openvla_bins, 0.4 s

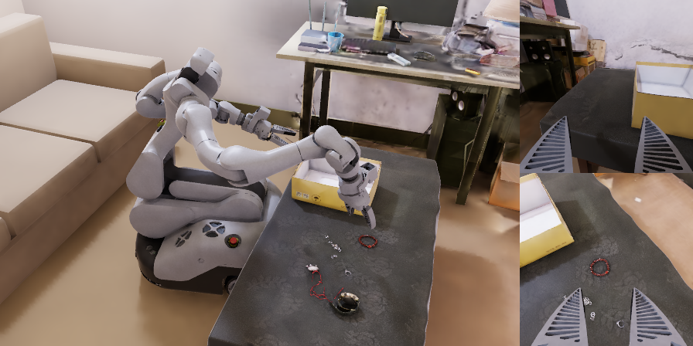R 342 153 1633, 30 62 72, 61 45 -65, 84. L 148 -145 2197, 92 38 11, -13 56 -82, 119. Base. Camera 1221, 0 -83 -56

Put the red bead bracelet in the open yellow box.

141 145 163 113 112 140 181 128 128 128 128 128 128 253 128 128 128
